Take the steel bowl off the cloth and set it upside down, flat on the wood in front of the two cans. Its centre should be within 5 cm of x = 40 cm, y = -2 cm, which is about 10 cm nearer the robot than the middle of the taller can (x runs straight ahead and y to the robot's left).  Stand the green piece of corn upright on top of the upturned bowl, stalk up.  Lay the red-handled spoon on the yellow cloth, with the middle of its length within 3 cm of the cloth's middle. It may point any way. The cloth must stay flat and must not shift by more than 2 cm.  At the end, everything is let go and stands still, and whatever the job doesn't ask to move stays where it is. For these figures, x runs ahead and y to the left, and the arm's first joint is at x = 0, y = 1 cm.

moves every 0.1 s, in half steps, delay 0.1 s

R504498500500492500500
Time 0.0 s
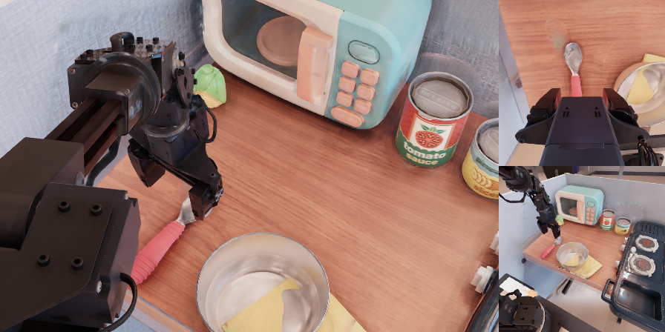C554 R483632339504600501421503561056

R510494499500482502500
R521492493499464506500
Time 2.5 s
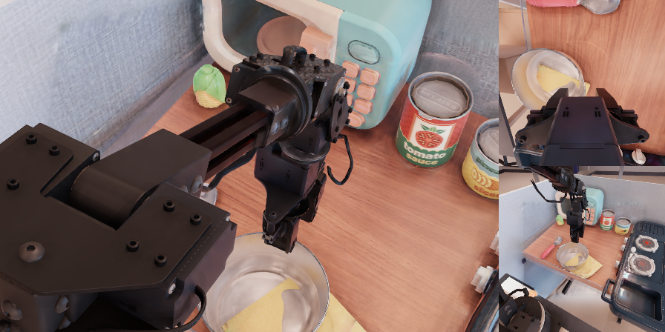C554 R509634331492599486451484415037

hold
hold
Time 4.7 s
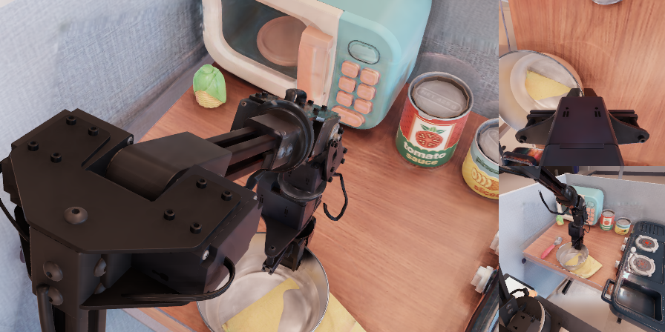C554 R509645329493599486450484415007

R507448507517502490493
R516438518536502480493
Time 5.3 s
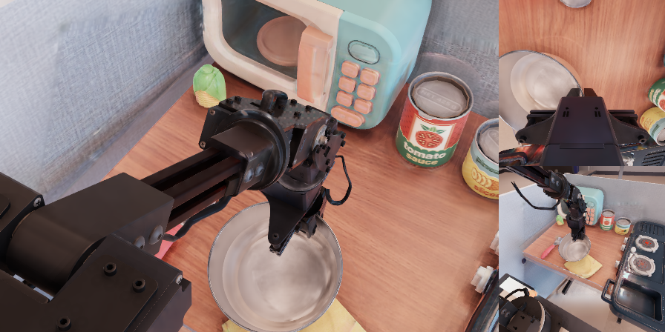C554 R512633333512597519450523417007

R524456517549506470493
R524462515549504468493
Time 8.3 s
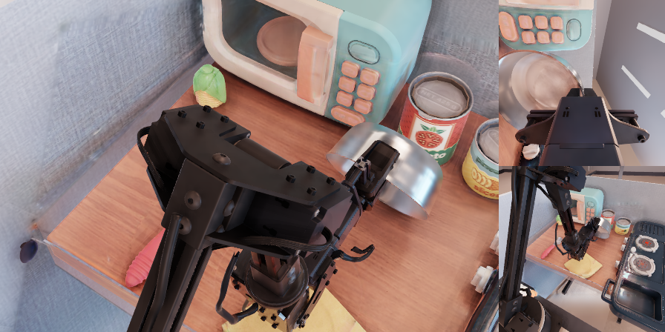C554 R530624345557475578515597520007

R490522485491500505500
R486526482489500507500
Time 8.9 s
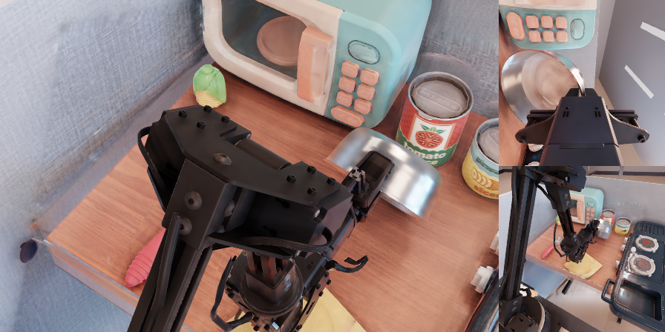C554 R529626343558478578513597518010

R488540487474498519515
R491538489471498524514
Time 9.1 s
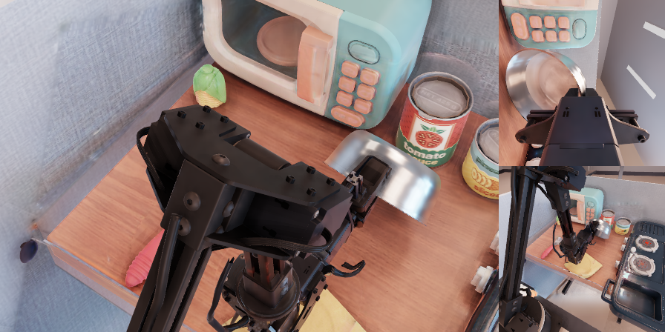C554 R528628342559484579510599513014

R491524493472498521518
R496498500480498514512
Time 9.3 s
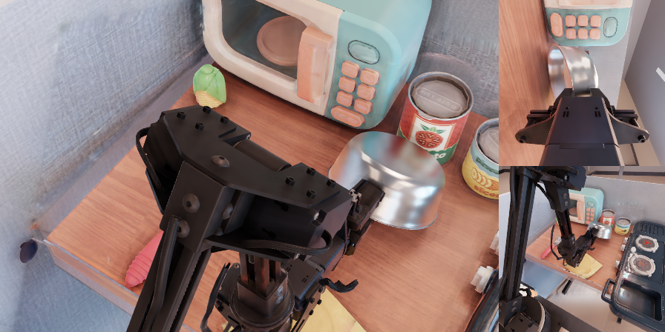C554 R528636340560503580498600497026

R496490500484498514518
R494492501484498514513
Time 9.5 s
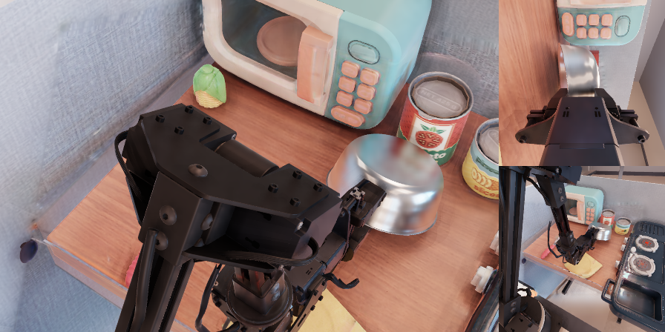C554 R528637340560514579491599489037

R494498499482498514516
R494498501481498512510
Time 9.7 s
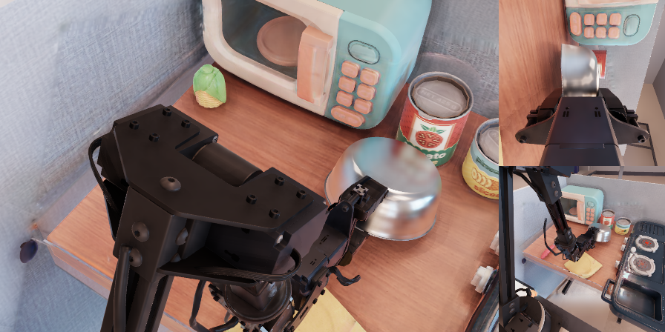C554 R528638340559525577485597481048

R492502497483498512505
R490502497485496510500
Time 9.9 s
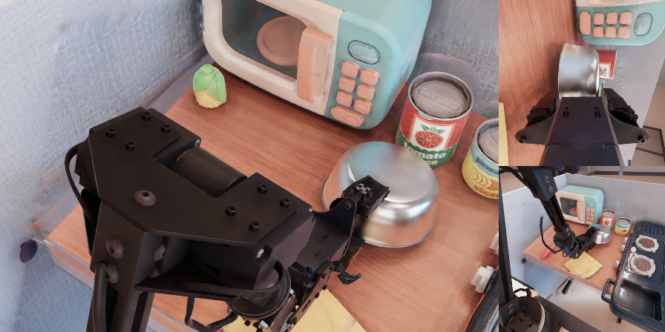C554 R527639339557534575479594473054

R487504493489496507500
R485506490491498507500
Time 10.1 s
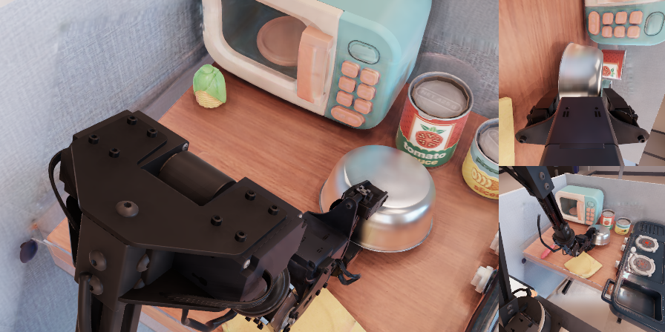C554 R527641338556541572475591468055

R482506484494498503500
R478500482
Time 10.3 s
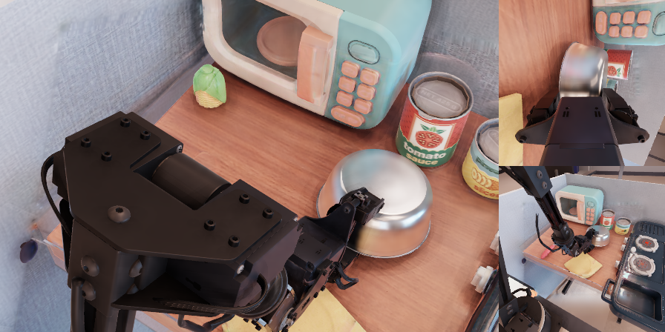C554 R526642337554546570472589464055

R477496478
R477490478
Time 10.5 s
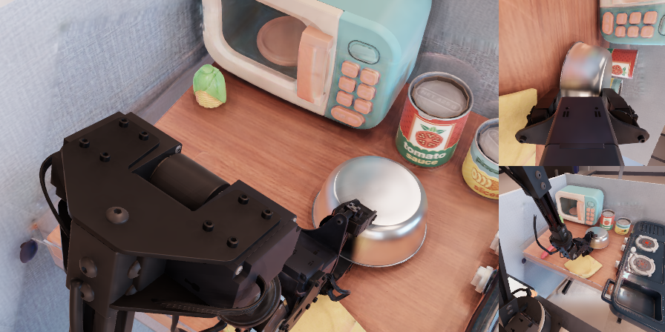C554 R524643334554547570471588463055

R480484484
R483480490504496496500
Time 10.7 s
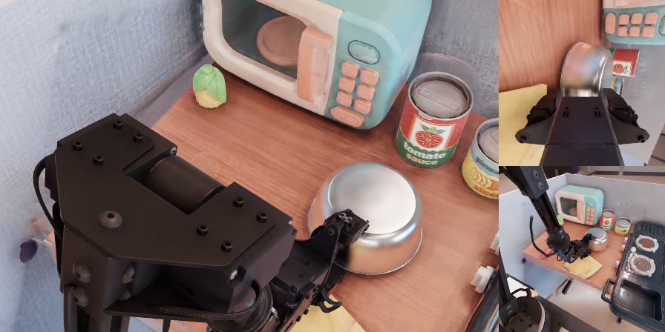C554 R522643332554548570471588462055

R489484495504496496500
R494488501
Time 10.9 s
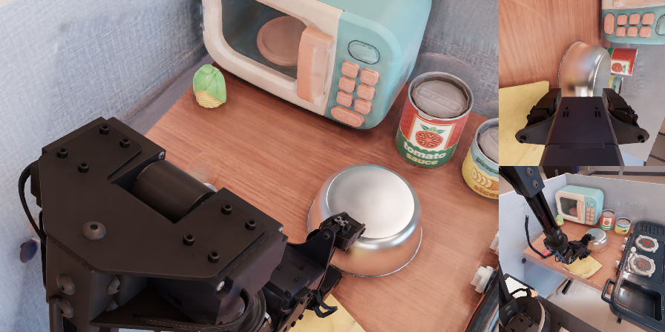C554 R521642330554547570471588463055

R496490502
R496492502
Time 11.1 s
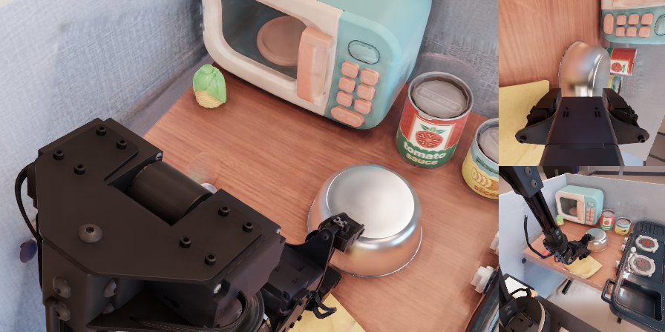C554 R521642330554547570471588463055

R496492502
R496492502
R496494502
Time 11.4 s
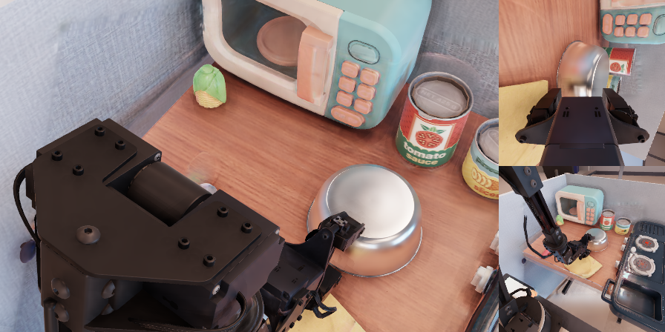C554 R521642330554546570471589463055

R496496500
hold
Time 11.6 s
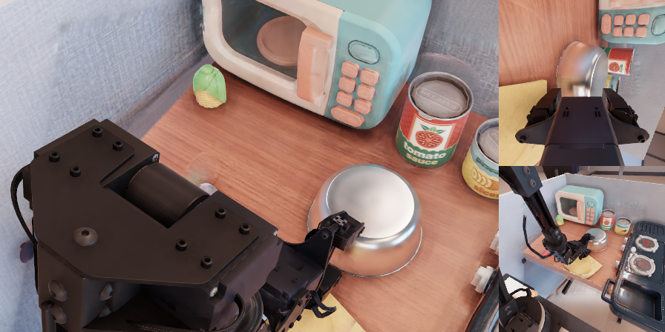C554 R521641330554546570472589464055

hold
hold
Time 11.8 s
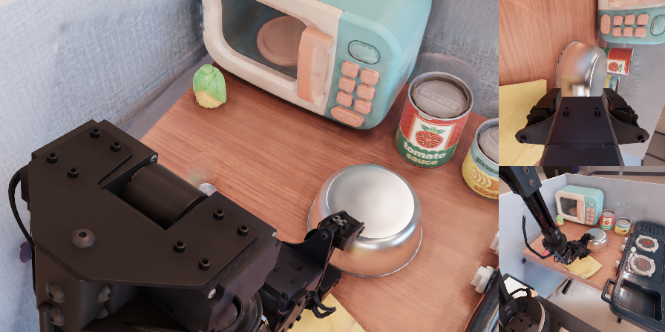C554 R521641330554546571472589464055

hold
R498488502
R498476502
R490450515497498512500
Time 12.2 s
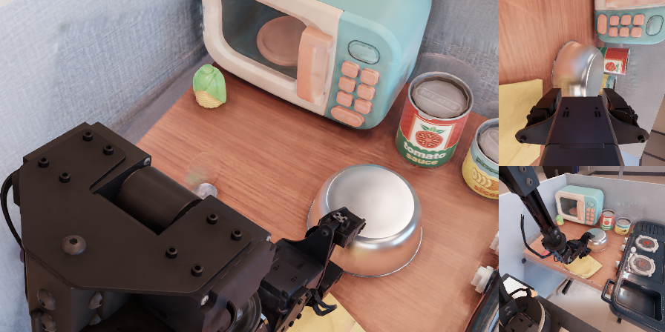C554 R521639330555544571473590465055

R481434526493498525500
R472432550498502536500
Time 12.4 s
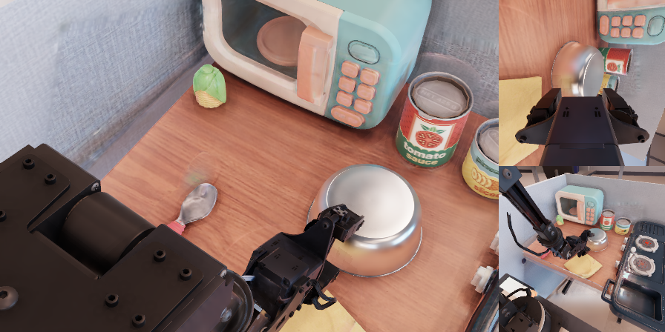C554 R519636330551553568467585459055

R469442564502508548500
R464462569498514555500
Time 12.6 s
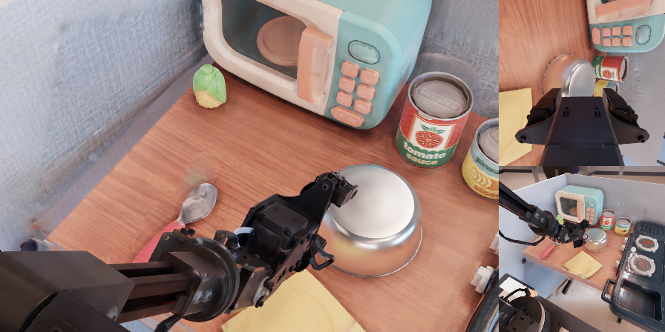C554 R516630335543561566453578458055

R464474569494518553500
R462484571492524553500
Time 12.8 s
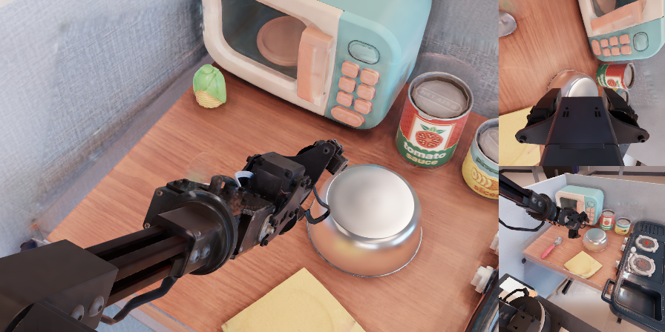C554 R513627341535570562437567460055

R462492573488526550500
R460500573481528544500
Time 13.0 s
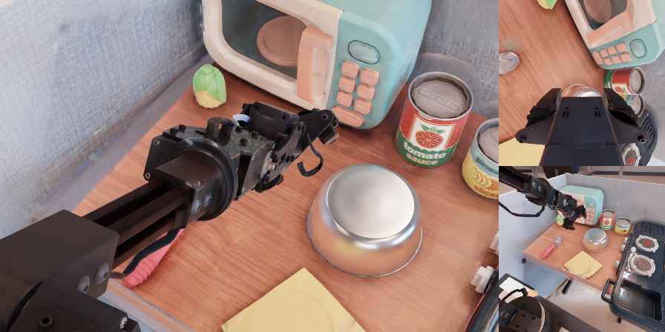C554 R510625348527578557421551467055

R458504571477530543500
R456508572474532539500
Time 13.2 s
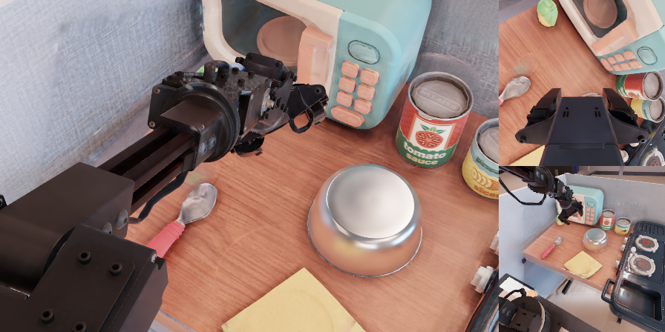C554 R506625354519586548410535474055

R458510573472538537500
R456516574469538530500
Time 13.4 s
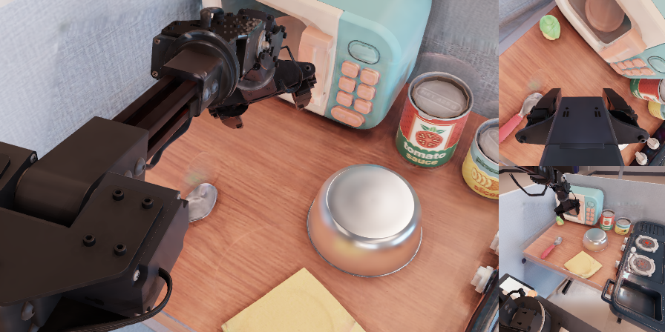C554 R503625361513592537403520484055

R456520572467540526500
R451530578472542521500
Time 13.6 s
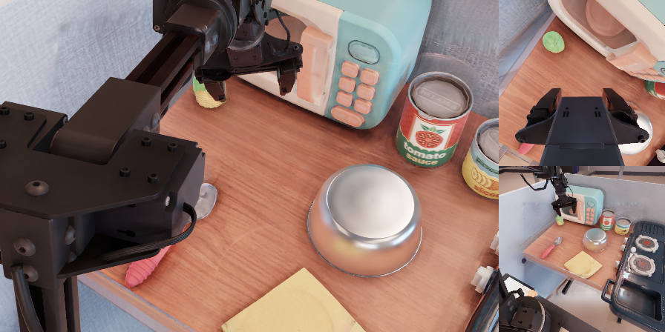C554 R499626368508597525400508498055

R449536584480544514500
R454542572489526507500
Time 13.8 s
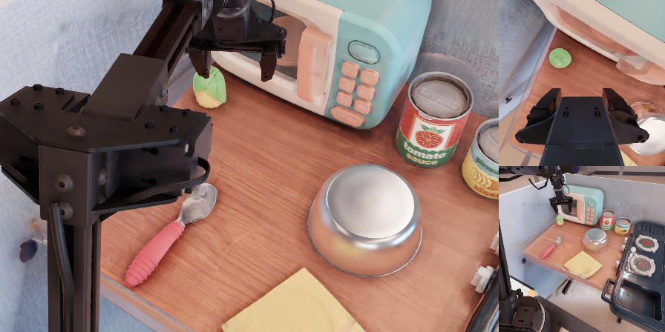C554 R495628376504599515401502515055

R461544559496508502500
R475528529
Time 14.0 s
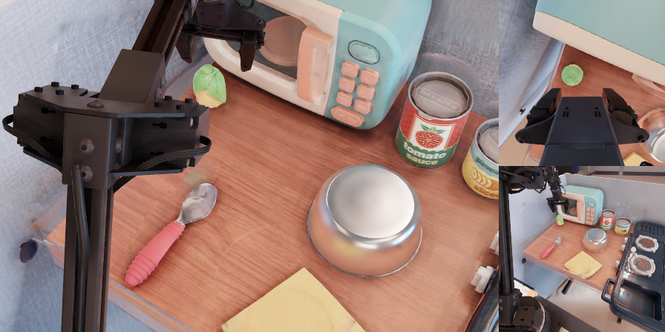C554 R491632383503599513402500521055

R491510509
hold
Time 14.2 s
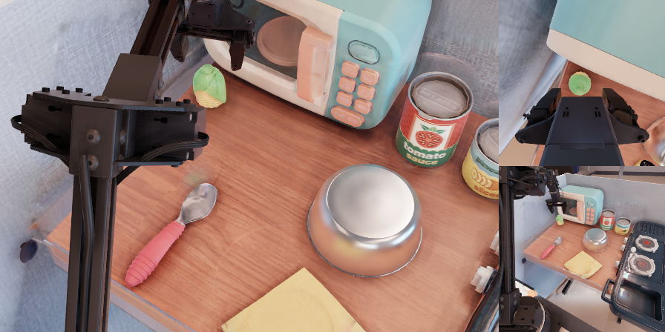C554 R489634385503599512402500521055

hold
hold
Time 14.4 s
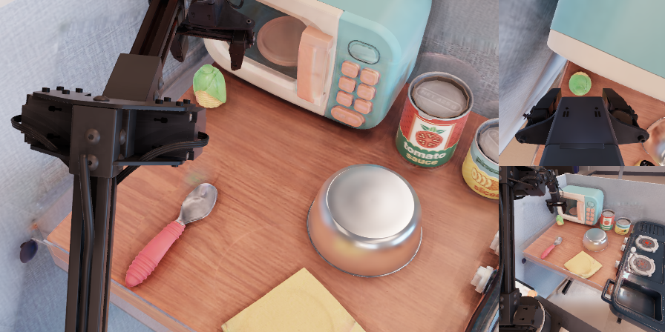C554 R489634385503599512402500521055

hold
hold
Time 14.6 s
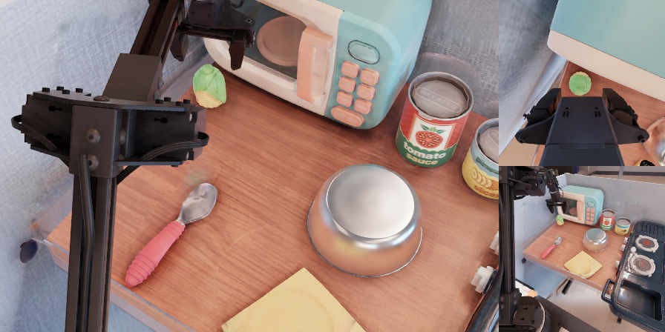C554 R489634385503599512402500522055

hold
hold
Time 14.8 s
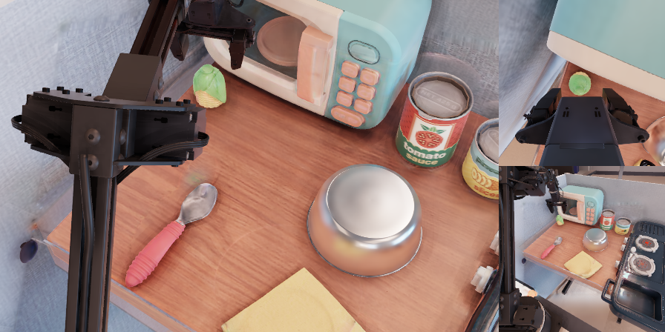C554 R489634385503599512402500522055

R496518498
R496532496
R496544496
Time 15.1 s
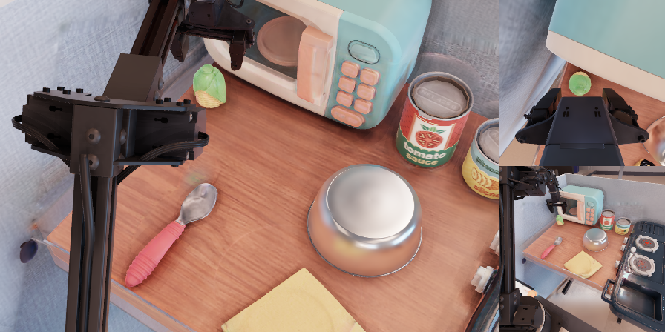C554 R489635385503599512403500523055

R496554496
R498540496
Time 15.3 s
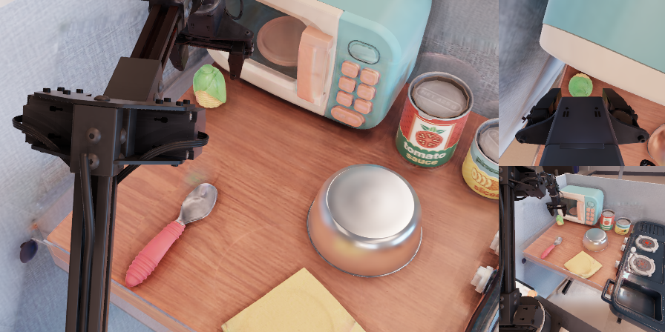C554 R489639385503599512403500522055

R498526498
R498512500500500500465
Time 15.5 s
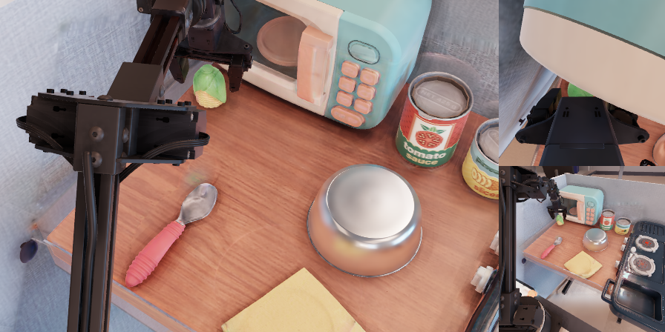C554 R488643385503599511403500522055

R498506500500500500465
R500504500500500500478
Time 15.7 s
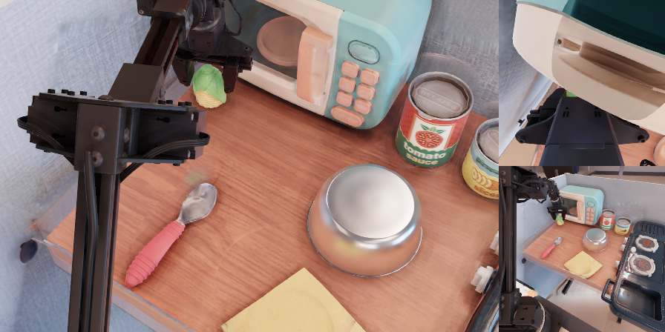C554 R488644385503599511403500522037

R500504500500500500489
R500504500500500500489
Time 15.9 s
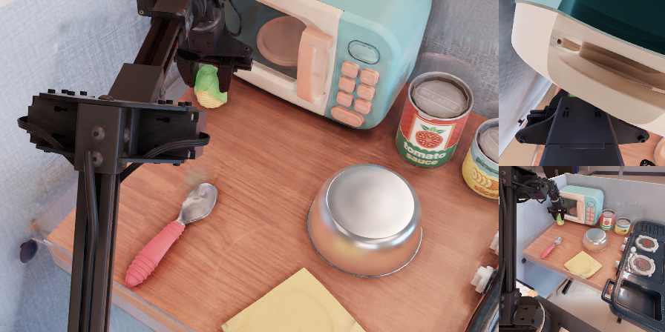C554 R488644385503599511403500523031

R498502500500500500489
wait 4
R498496498
R498488498
R506456483
R512428466
R540420445
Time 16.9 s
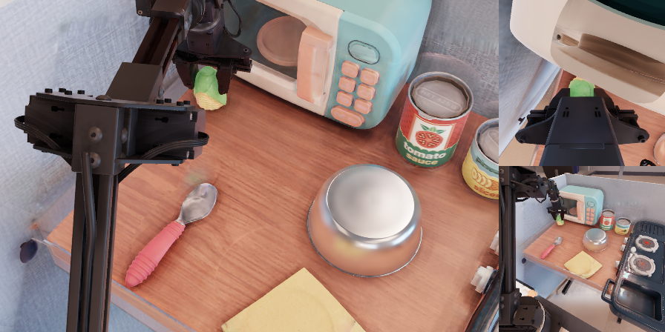C554 R488641383503599510403500523031

R564426426
R585446414
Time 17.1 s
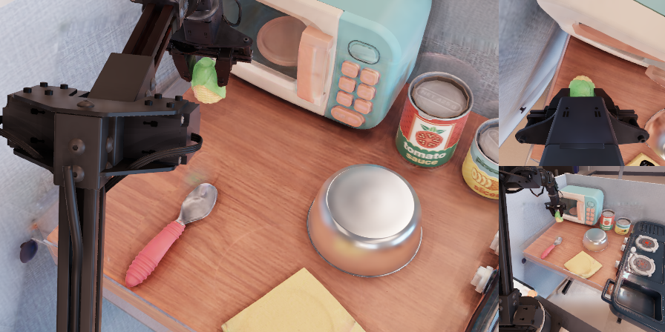C554 R490634377503600510402501521031

R600460412
R601472414
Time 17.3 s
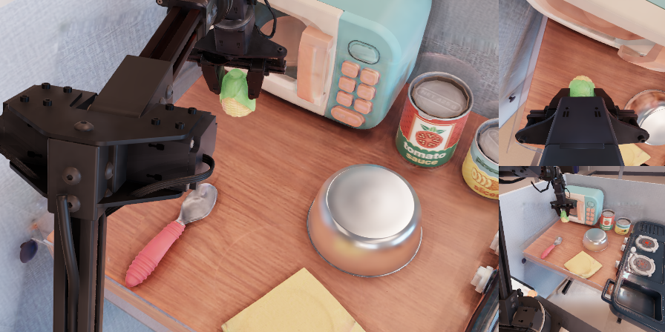C554 R499630369504600509402502520031

R597478414
R596484412502506502490
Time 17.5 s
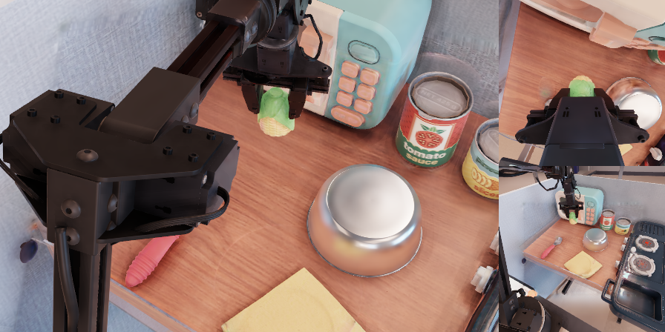C554 R508628360504600508402502520031

R596488412502506502490
R580504424502506502490
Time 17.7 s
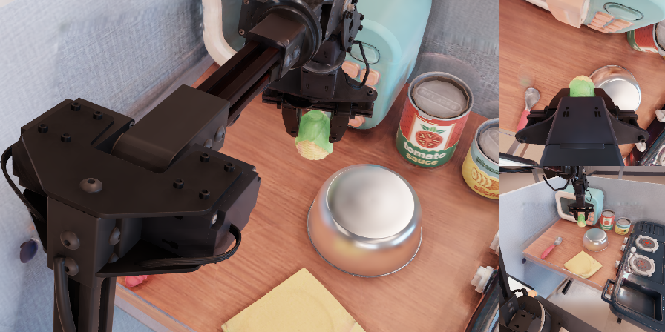C554 R517627352503600508402502520031

R563516436504506502490
R536524460
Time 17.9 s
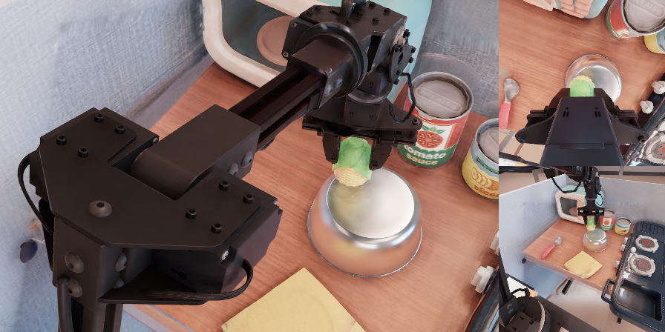C554 R525629345503600509402502521031

R518524478
R507516491
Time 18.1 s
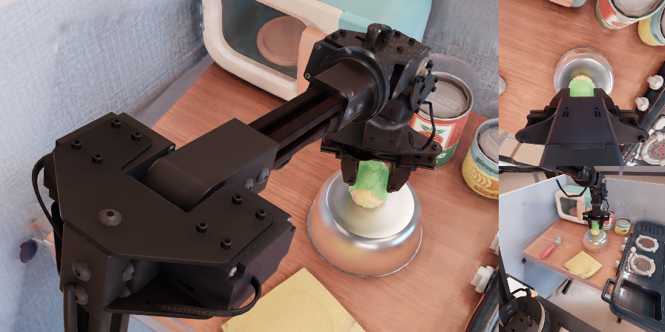C554 R528631342504599509402501522031

R501508494
R504504496
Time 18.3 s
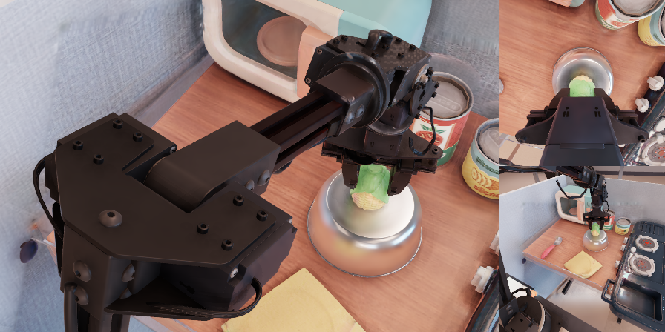C554 R528632342504599510402502522031

R503502494
R501502494
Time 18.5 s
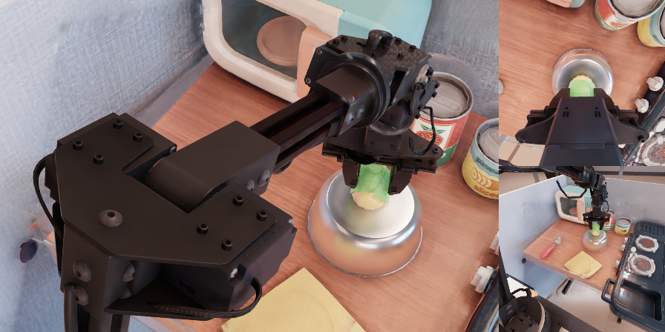C554 R528632342504599511402502522031

R501504494
R501502494
R502502496
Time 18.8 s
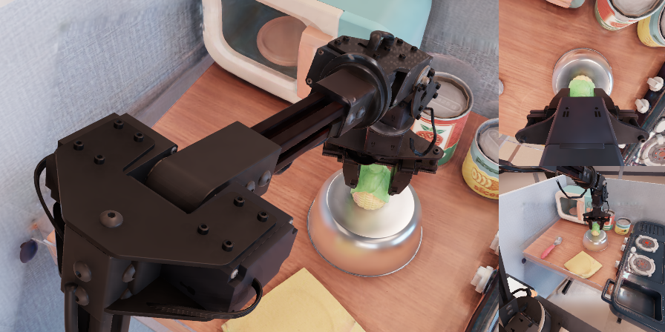C554 R528632342504599511402501522031

R502502496
hold
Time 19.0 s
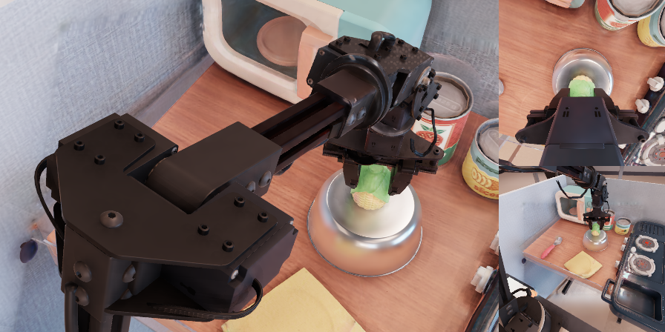C554 R528632342504599511402501522031

hold
hold
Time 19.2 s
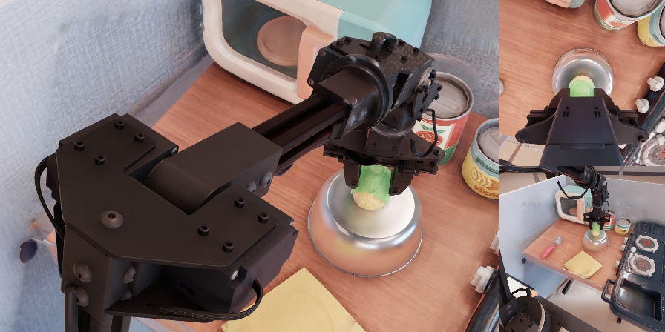C554 R528632342503599511403501522031

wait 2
R500500500500500500521
R500500498500500500521
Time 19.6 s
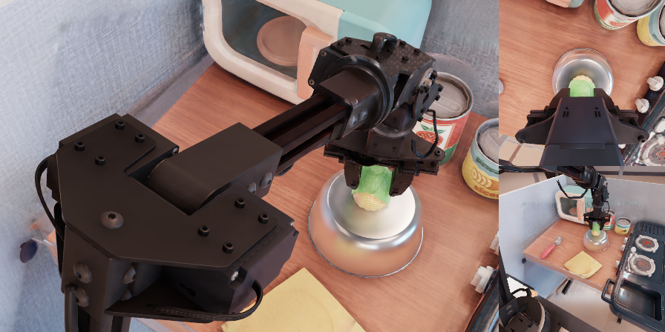C554 R528632342503599511403501522034

R500500500500500500515
R499496506
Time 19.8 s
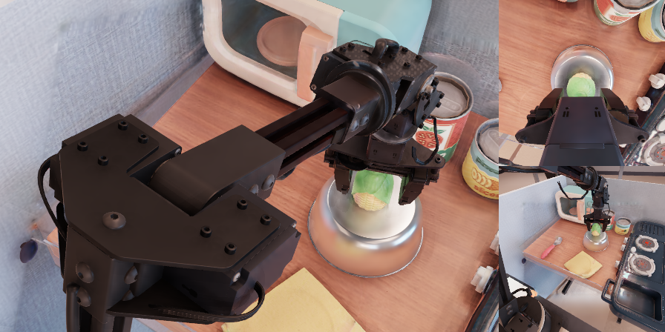C554 R528633341503599510403500523050

R499494506
R500496504
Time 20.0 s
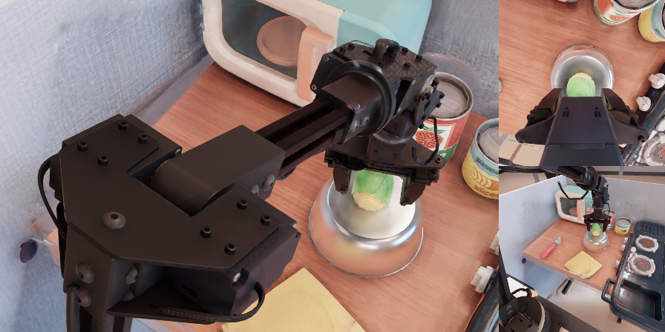C554 R529633341503599510403500523051

R500496504
R498498502
R500498502
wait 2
R500490500
R498482500
R479456496
R461428496
R423448493498508500500
